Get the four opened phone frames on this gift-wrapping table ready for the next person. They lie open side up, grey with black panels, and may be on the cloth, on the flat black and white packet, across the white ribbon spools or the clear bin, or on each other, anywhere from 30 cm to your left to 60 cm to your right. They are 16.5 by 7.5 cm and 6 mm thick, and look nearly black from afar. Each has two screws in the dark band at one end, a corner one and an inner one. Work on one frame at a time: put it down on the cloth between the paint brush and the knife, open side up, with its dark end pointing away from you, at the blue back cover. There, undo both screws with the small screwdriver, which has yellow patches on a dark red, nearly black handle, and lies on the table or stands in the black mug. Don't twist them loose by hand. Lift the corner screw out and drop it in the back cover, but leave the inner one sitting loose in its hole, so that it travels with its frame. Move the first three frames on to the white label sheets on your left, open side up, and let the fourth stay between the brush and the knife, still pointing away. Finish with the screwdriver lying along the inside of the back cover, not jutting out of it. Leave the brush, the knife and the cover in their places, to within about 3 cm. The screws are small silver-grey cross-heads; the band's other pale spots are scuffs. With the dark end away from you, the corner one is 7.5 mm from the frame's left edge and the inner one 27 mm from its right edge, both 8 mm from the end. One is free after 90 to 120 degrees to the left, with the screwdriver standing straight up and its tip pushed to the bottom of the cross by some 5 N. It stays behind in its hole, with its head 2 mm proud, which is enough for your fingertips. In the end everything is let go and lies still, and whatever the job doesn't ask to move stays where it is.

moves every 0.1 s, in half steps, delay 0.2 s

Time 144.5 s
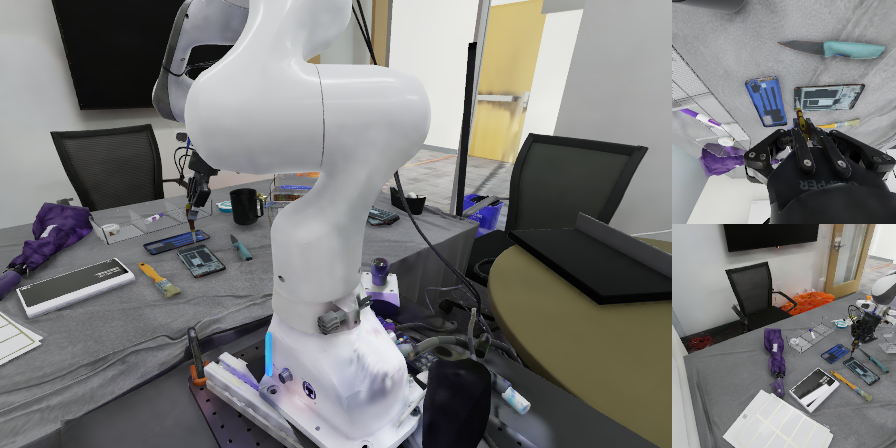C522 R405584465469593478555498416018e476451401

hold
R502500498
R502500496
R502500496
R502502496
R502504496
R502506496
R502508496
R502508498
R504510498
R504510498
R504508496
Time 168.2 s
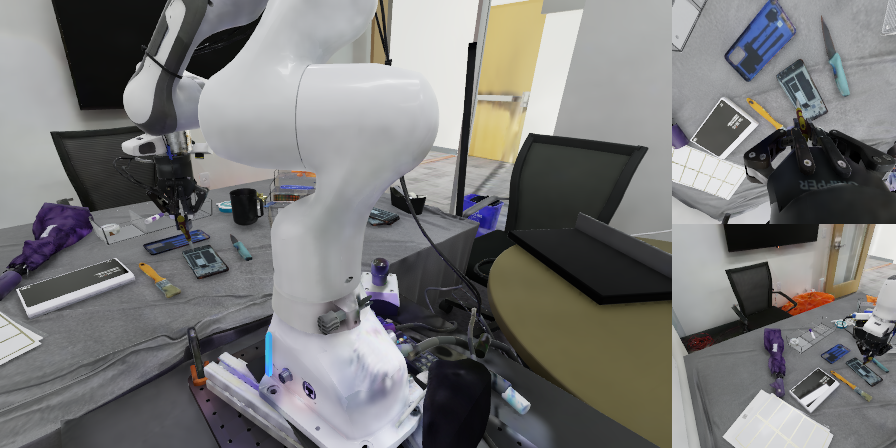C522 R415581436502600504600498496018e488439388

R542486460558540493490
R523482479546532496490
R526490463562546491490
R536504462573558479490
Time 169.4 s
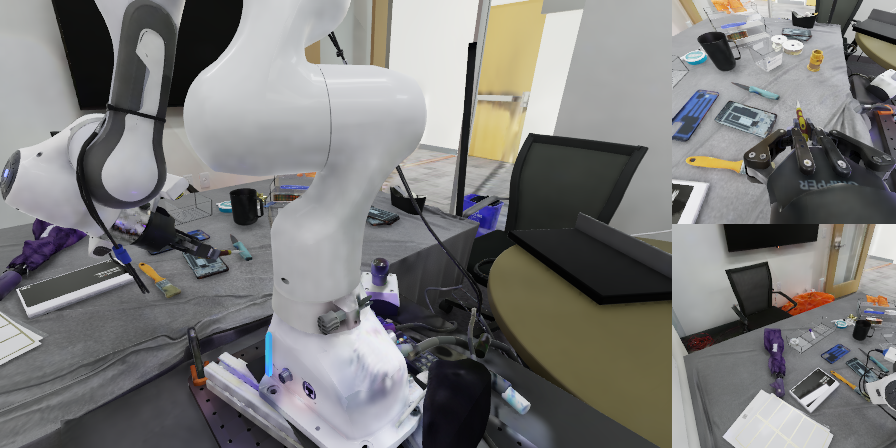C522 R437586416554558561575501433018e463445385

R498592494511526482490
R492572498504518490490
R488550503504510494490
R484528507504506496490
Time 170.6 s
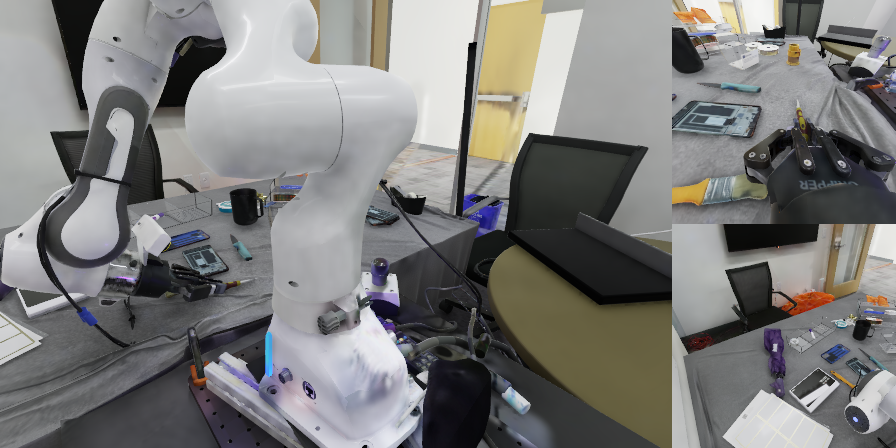C522 R439604412569549554562499422018e447467399

R488502507
R492502504
hold
hold
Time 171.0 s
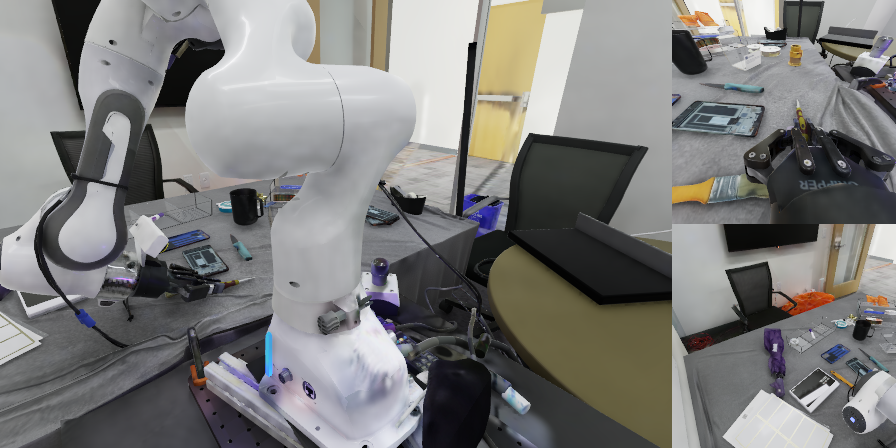C522 R437604414569547555563500422018e446468398

hold
hold
hold
hold
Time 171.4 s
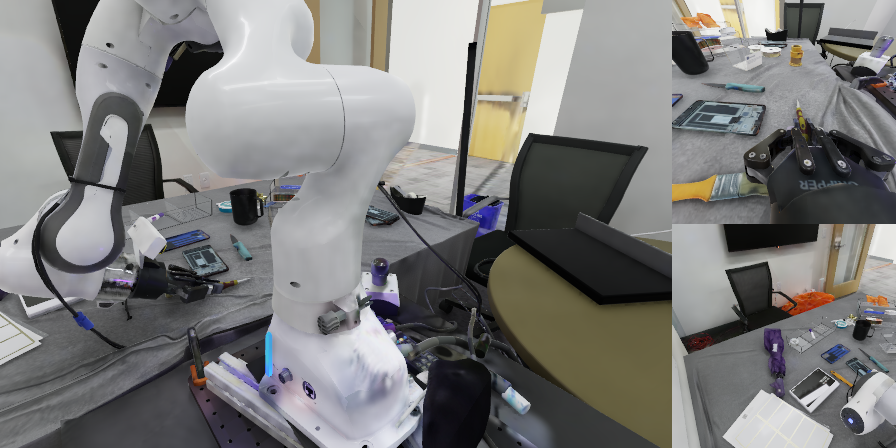C522 R437604414569546556563500422018e445469398

R502498500498500500519
R502498500498500500519
R502482500498500500519
R502468500498500500511
R498442506496506504500
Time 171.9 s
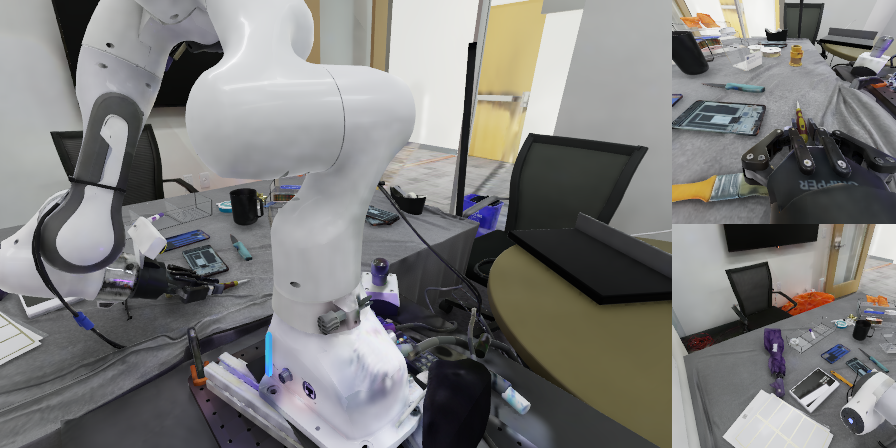C522 R437604414569546556563500422035e446468398

R494418510494514508500
R481422529485534519500
R470436547477552529500
R449464572472574547500
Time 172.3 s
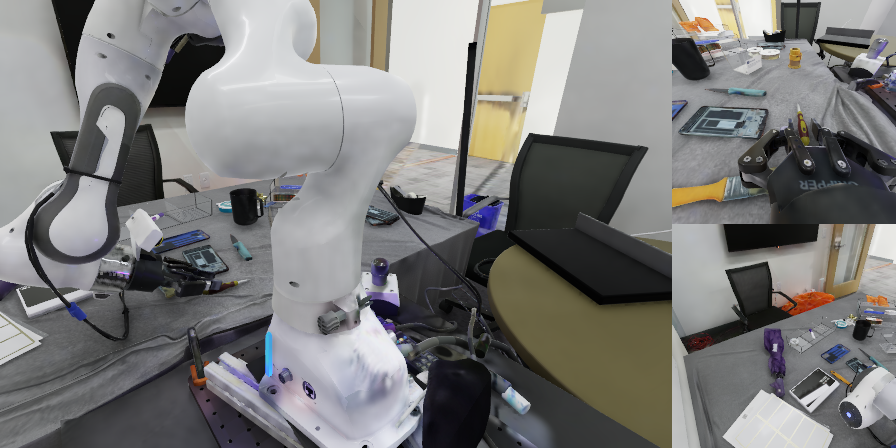C522 R435598415571548551557502418037e450465398

R432486587471590561500
R417498596477598573500e588484542
R409504598484602577500e584494544
R405504598496602578478
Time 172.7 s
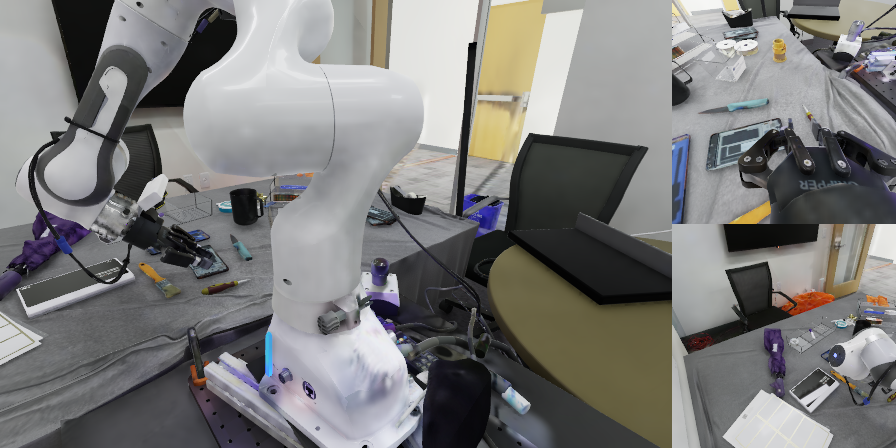C522 R428594427570570515518503402037e461459402

R403504598507602576478
R404506594521604571480
R406508592527604565490
R416508580532594554500
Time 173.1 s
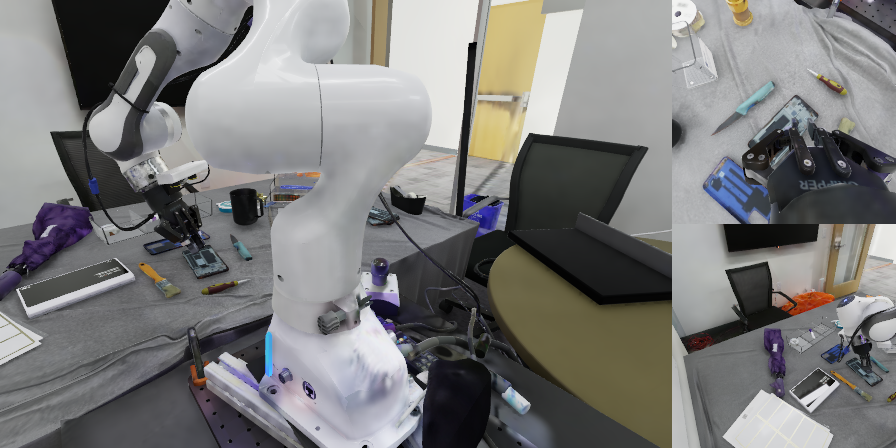C522 R415595443537592487465501406015e472459407

R427508569532584546500e506488492
R444518547527566533500e490494492
R456524532523552525500
R473526515515534515500
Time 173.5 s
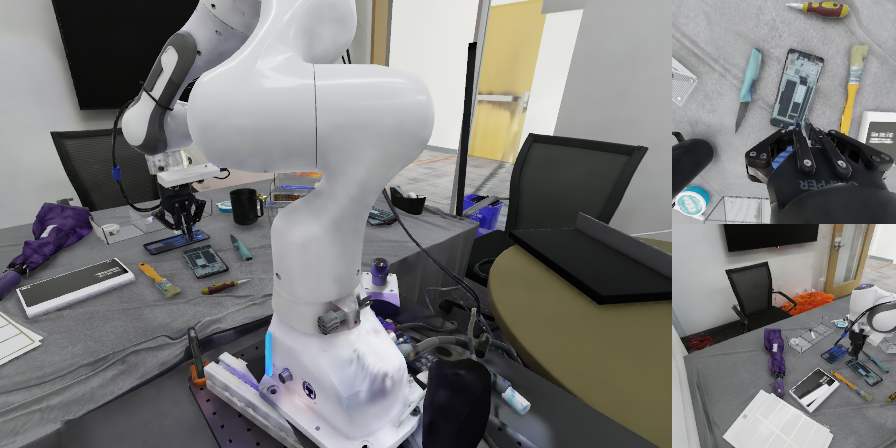C522 R403597457507600493428501431014e476459409

R484526503510520508500
R492518500506510506500
R494512500504504504500
R498506500
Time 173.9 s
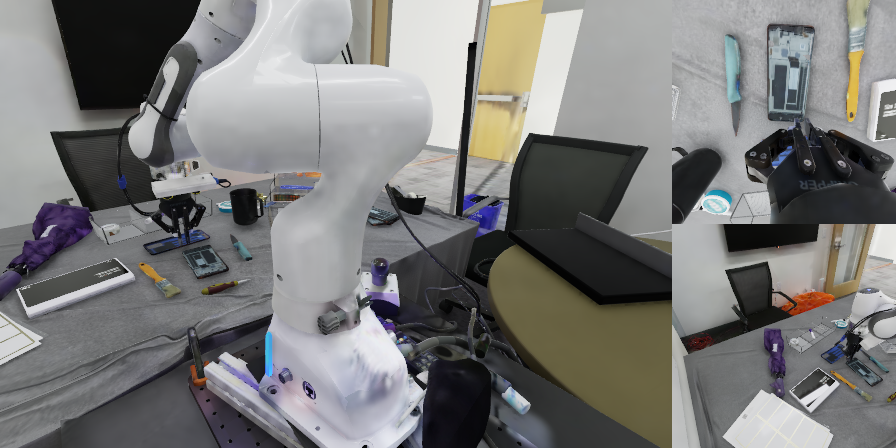C522 R400600459501600498419500442014e475460409

R498504500
R498504500
R498504500
hold
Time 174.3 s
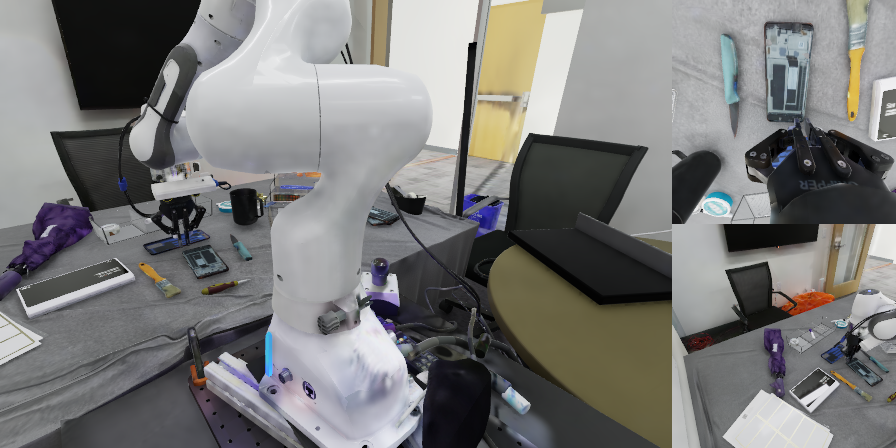C522 R400601459501600498418500443014e474460409

hold
hold
hold
hold
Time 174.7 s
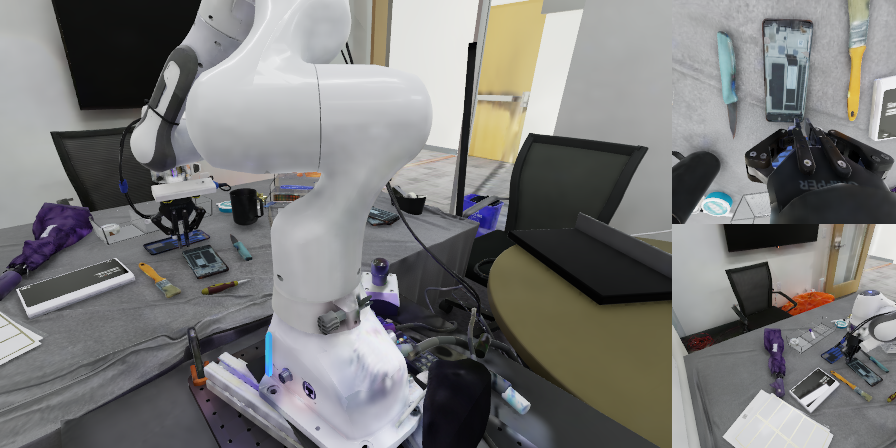C522 R400602459500600499418499443014e474460409

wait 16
R500508498
R498518496
R498522496
R496526498
R492522498
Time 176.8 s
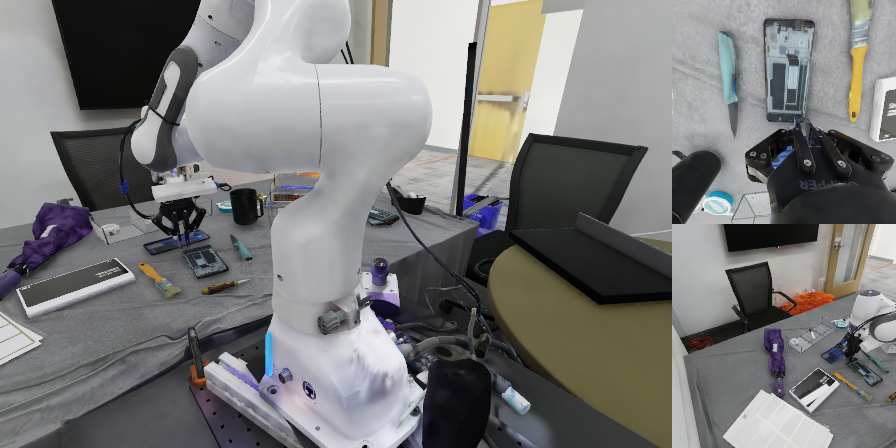C522 R400602459501600500418500443014e474460409

R490522500
R490520500
R490520500
R490520500
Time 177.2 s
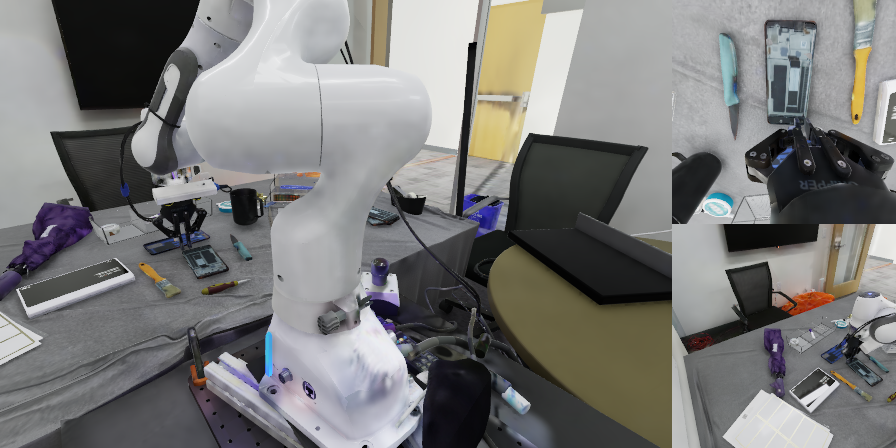C522 R401603459501600500418501442014e473460409

R488520499
R490518500
R490514502
R492508506
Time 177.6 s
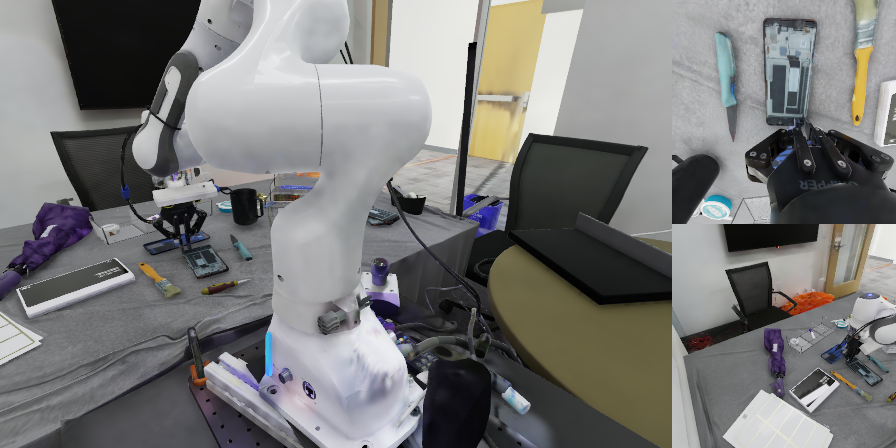C522 R400605458500600500418500442014e473461410

R494502508
R496500508
R498500504
hold
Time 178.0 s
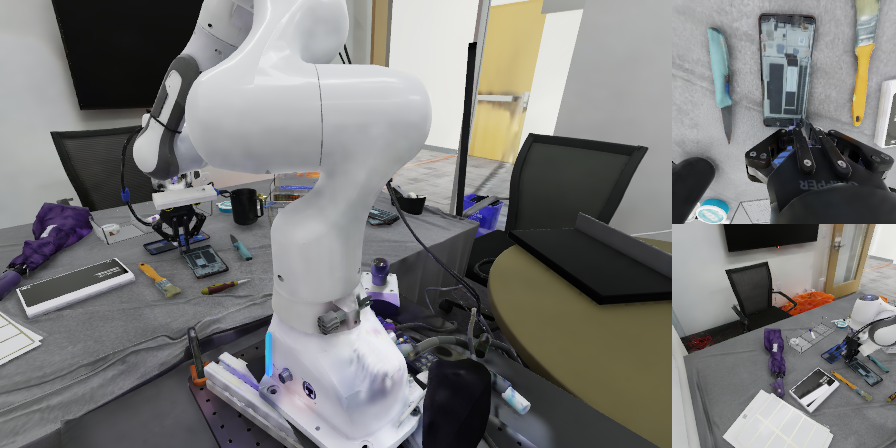C522 R399606458499600500418499443014e473462411

hold
hold
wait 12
R502500500500500498486
R502498500500500500486
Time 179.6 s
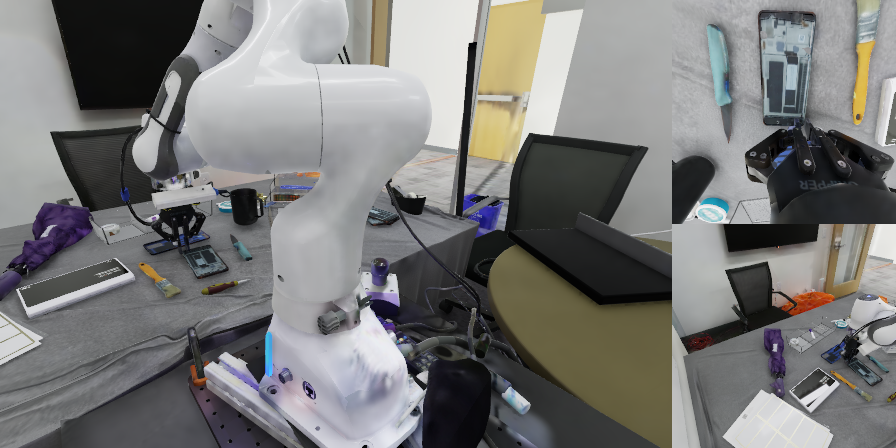C522 R399606459500600500418500443014e473463411

R502498500500500500488
hold
hold
hold
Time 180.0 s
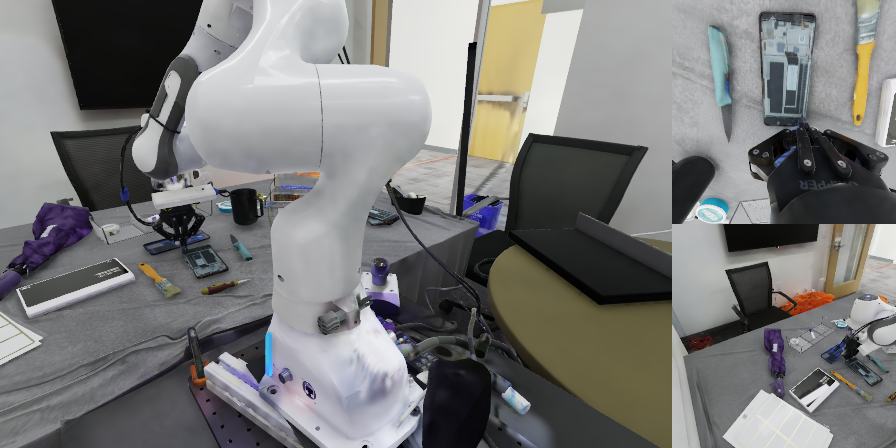C522 R399605459500600500418500442003e473462411

R502496498
R504494498
R504490498
R502486498
R504482498
R504478498
R504476498
R504476498
R504476496
R502476496
R502476494
R502476494
R502478494
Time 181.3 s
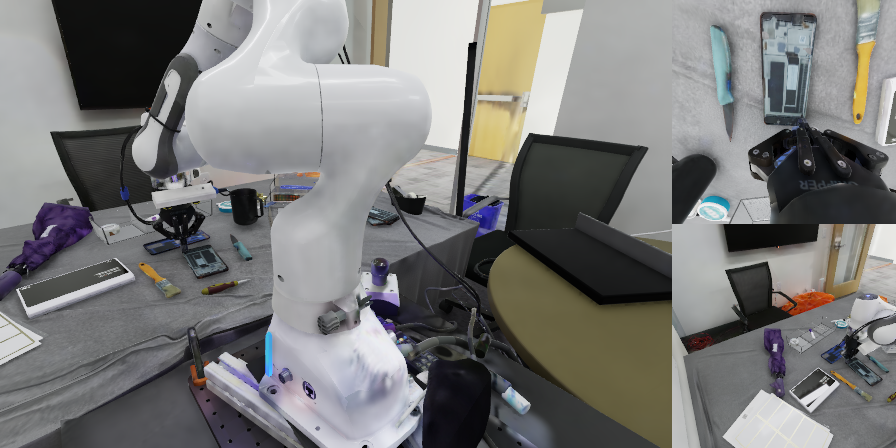C522 R399605459500600500418501442003e473462410

R502478494
R502480492
R502482492
R504486492
R504492492
R504498494
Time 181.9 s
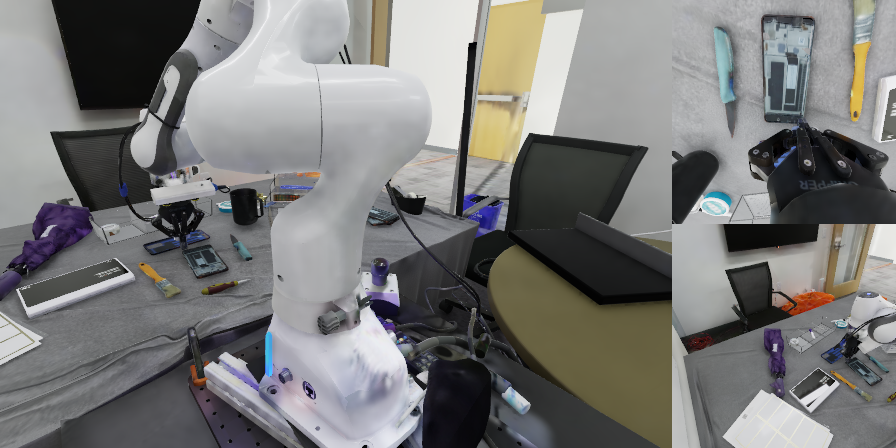C522 R399602459500600500418500443003e473461410

R502502496
hold
R498502502
R496502504
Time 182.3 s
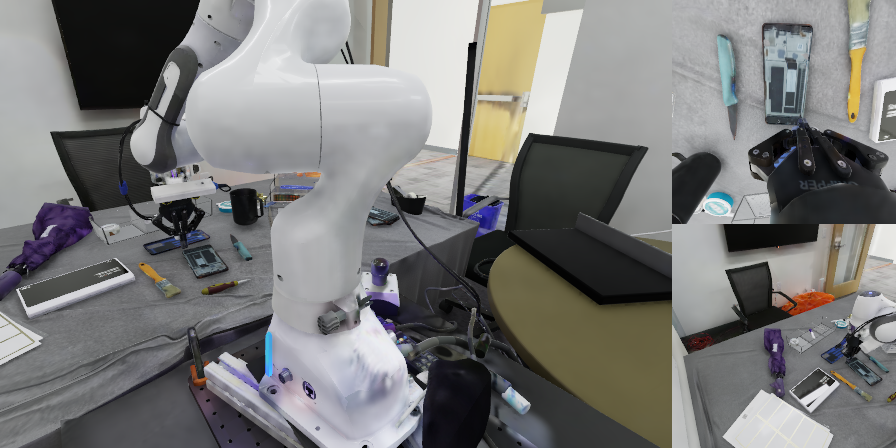C522 R400602458500600500418500443003e474460409

R496502504
R496502504
R496502504
R496502504
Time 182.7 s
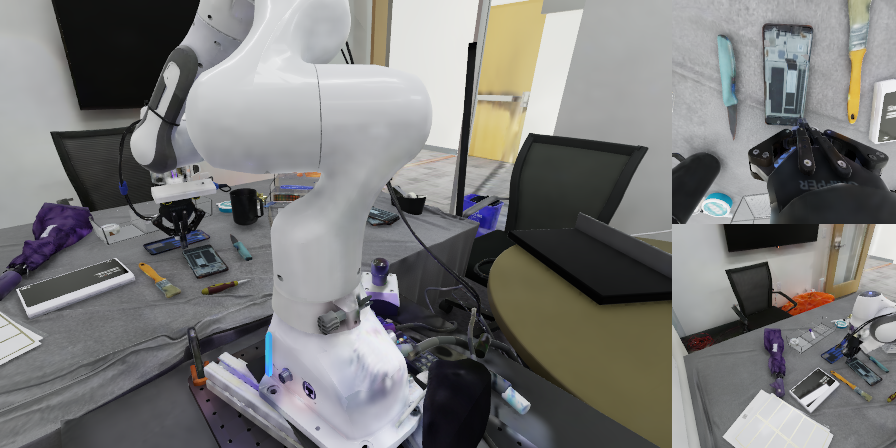C522 R400602458500600500418500443003e474460409

R496502504
R496502504
R496502504
R496502504
R496502504
R496502504
R498502502
R498504500
R498504500
R498504500
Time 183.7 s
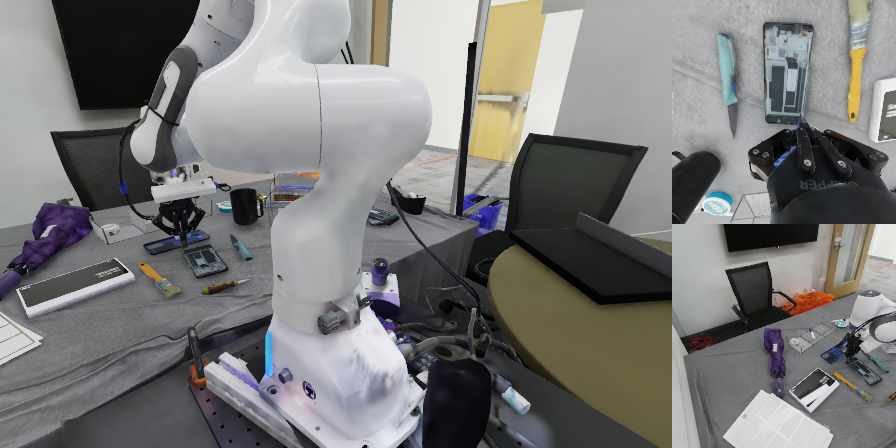C522 R400602458500600500418500443003e474460409

R496498510
R493492518
R482490551
R474492579
R474500587
R474510585
R481524557
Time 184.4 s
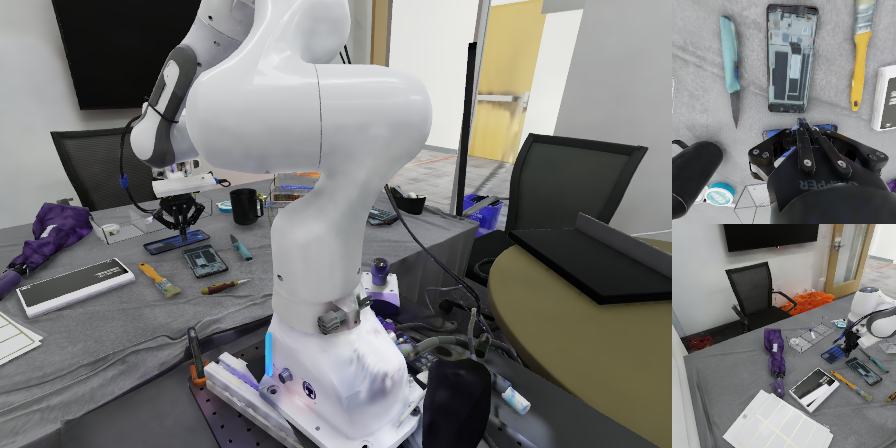C522 R397599467498600501418499442003e474462411

R486532533
R491532514
R496528504498500494498
R500518502500500494498
